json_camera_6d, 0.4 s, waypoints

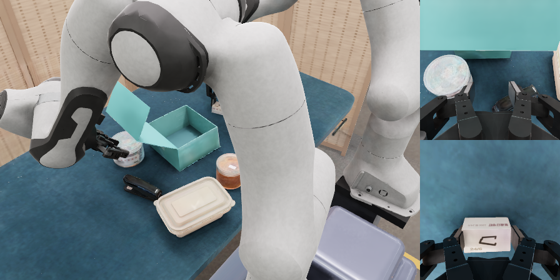R 45 -125 1350, -7 87 49, 90 26 -34, 56. L -251 22 989, 51 27 82, 65 50 -57, 47. Camera 820, 0 -75 -66
{"right": {"position": [0.045, -0.125, 1.350], "rotation": [0.421, -0.418, 0.805, 0.904, 0.261, -0.338], "gripper": 0.056}, "left": {"position": [-0.251, 0.022, 0.989], "rotation": [0.558, -0.826, -0.077, 0.653, 0.495, -0.573], "gripper": 0.047}}

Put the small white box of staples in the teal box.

{"right": {"position": [0.040, -0.140, 1.337], "rotation": [0.420, -0.426, 0.802, 0.904, 0.278, -0.326], "gripper": 0.016}, "left": {"position": [-0.251, 0.022, 0.990], "rotation": [0.561, -0.824, -0.081, 0.650, 0.499, -0.573], "gripper": 0.047}}
